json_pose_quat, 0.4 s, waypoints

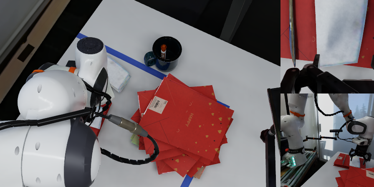R 496 24 63, -14 5 -99, 97 -18 -15, 88. Camera 50 -183 1251, 40 5 -91, 12 -99 0
{"arm": {"position": [0.496, 0.024, 0.063], "rotation": [0.065, -0.768, -0.636, 0.039], "gripper": 0.088}}

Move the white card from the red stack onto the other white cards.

{"arm": {"position": [0.485, 0.021, 0.041], "rotation": [0.057, -0.767, -0.638, 0.044]}}
